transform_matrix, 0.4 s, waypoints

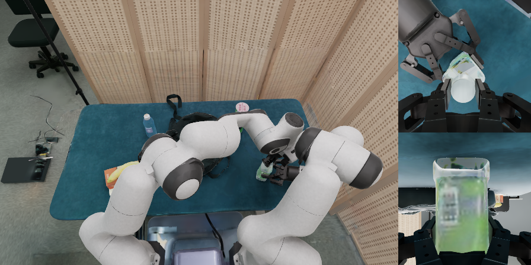R 385 -338 72, 27 93 -25, -96 27 0, 53. L 383 -342 166, 0 0 -100, -57 82 0, 29. Camera -106 -11 1138, 56 0 -83, 0 -100 0
right matrix: -0.070 -0.962 0.266 0.385 -0.238 0.275 0.932 -0.338 -0.969 0.001 -0.248 0.072; gripper: 0.053
left matrix: -0.824 -0.566 0.001 0.383 -0.566 0.824 0.000 -0.342 0.000 -0.001 -1.000 0.166; gripper: 0.029

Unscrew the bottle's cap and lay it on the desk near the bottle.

right matrix: -0.070 -0.962 0.266 0.385 -0.238 0.275 0.932 -0.339 -0.969 0.002 -0.248 0.072; gripper: 0.014
left matrix: 0.045 -0.999 0.000 0.383 -0.999 -0.045 -0.005 -0.337 0.005 0.000 -1.000 0.168; gripper: 0.000
